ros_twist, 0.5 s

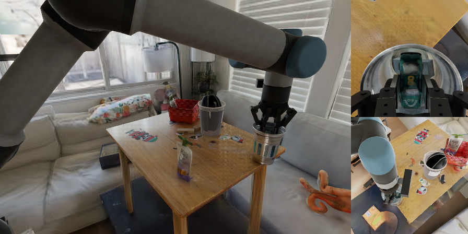R 737 -269 111, 0 0 -100, 55 -83 0, 24. Camera 138 -461 398, 64 67 -38, 72 -70 -2

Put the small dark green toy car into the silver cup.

twist: {linear: {x: 0.000, y: 0.000, z: 0.023}, angular: {x: 0.00, y: 0.00, z: 0.00}}
gripper: {position: 0.039}
